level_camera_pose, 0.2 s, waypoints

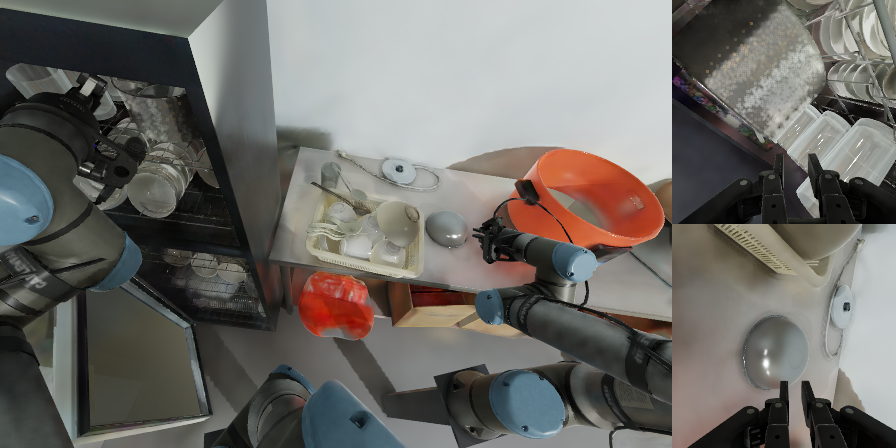R 529 678 460, -11 71 70, -11 -71 70, 16. L -382 289 430, -30 25 92, -65 65 -39, 27. Camera 838, 8 82 56, 99 -10 0
R632670365489571570489429570016 L405572358470525592435565461027

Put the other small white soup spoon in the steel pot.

R632669365489570571489429569016 L399576348482543589478586454027
